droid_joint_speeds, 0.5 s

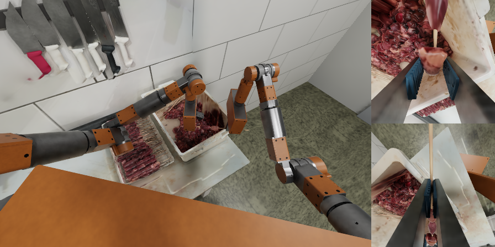R joints 148 -101 -108 -64 11 122 108, 497 -101 215, 0 0 -100, -99 -12 0, 2. L joints -130 -102 143 -84 -29 113 20, 480 69 207, 0 -4 -100, -99 -13 0, 28. Torso joints 293. Base. Head 12 54. Camera 60 11 810, 57 11 -81, 20 -98 1

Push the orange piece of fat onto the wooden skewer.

[0.00, 0.00, 0.00, 0.00, 0.00, 0.00, 0.00, 1.00, -0.03, -0.07, 0.01, 0.11, 0.01, -0.04, 0.01, 0.76, 0.000, 0.000, 0.000, 0.000, 0.00, 0.00]
